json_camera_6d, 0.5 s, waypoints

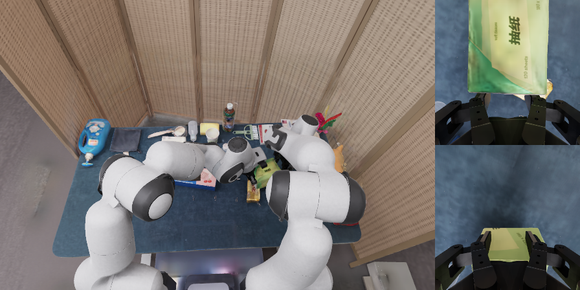R 293 104 1222, -18 61 77, 36 77 -53, 48. L 155 146 1192, 25 45 86, 35 78 -51, 48. Camera 1199, 2 -56 -83
{"right": {"position": [0.293, 0.104, 1.222], "rotation": [0.916, -0.182, 0.358, 0.358, 0.772, -0.525], "gripper": 0.048}, "left": {"position": [0.155, 0.146, 1.192], "rotation": [0.902, -0.431, -0.040, 0.351, 0.782, -0.515], "gripper": 0.048}}

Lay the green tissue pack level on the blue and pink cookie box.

{"right": {"position": [0.208, 0.117, 1.204], "rotation": [0.944, -0.109, 0.311, 0.269, 0.799, -0.538], "gripper": 0.048}, "left": {"position": [0.100, 0.142, 1.182], "rotation": [0.918, -0.380, -0.109, 0.269, 0.803, -0.533], "gripper": 0.048}}
